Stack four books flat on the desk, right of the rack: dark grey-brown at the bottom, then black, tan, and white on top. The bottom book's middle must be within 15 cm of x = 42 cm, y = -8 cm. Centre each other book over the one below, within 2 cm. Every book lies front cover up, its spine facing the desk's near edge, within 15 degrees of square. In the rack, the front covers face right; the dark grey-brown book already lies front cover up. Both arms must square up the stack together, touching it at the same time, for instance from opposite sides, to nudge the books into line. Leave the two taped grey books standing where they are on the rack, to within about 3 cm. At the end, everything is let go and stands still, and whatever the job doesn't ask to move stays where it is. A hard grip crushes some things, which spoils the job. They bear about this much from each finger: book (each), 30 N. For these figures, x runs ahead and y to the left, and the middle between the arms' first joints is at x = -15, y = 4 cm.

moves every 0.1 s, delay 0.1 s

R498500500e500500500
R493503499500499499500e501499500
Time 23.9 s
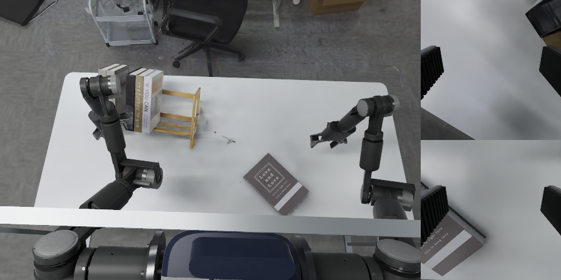C570 R624779348497600498600503499074e649746294 L417767355497600496577505563076e437743310

R486505498501497499500e503498500
R478508496501495499500e504497500
R473511492500494498500e506495501
R469514486500493498500e507494501
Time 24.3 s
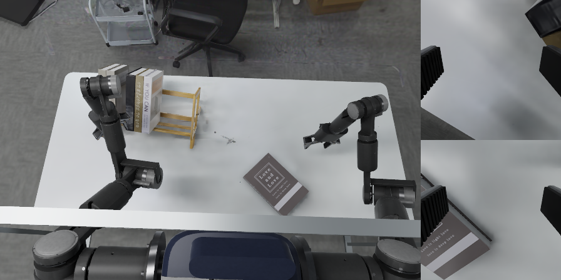C570 R616782347499600499600501505074e650745294 L417767355497600496577505563076e437742310

R466517479499493498500e509493500
R466521469497493499500e510492500
R469524460495492499500e512491500
R473527451493493498500e513490500
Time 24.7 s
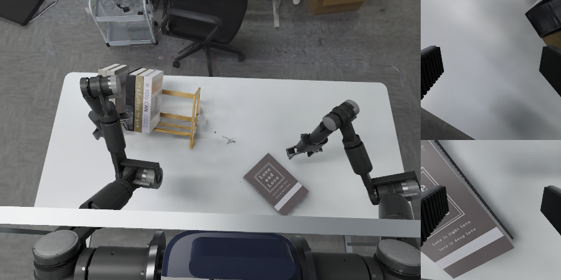C570 R601789337500600497599501516074e654742294 L417767355497600496577505563076e437742310

R479528443492495498500e513489500
R486526438490496498500e514489499
R494524434489497497500e513489500
R501521434489498496500e512489500
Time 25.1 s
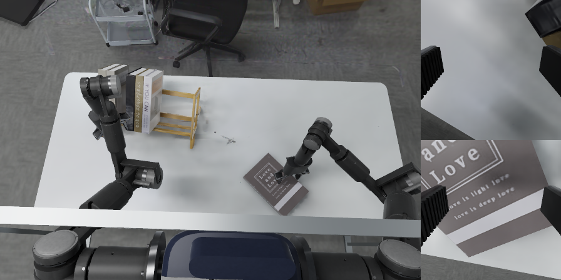C570 R590801310502598482597502522074e660737293 L417767355497600496577505563076e437742310

R506517437489499496500e512490499
R510513444490501496500e510491499
R511509454491501496500e508492500
R509506466493501496500e505494501
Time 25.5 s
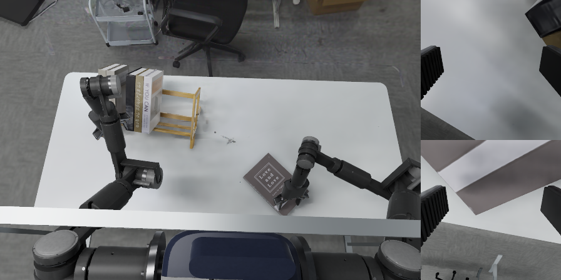C570 R592807288505595468597502522074e664734293 L417767355497600496577505563076e437742310

R506503480496501497500e502497500
R503501493e501499500
hold
hold
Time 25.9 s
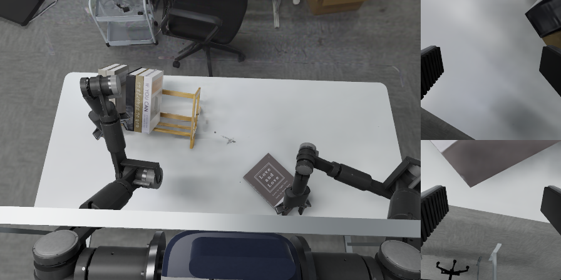C570 R594808280508593463598500522074e665733293 L417767355497600496577505563076e437742310

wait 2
R499506501
R499512500
R499515499
R499515499500501500500e501497501
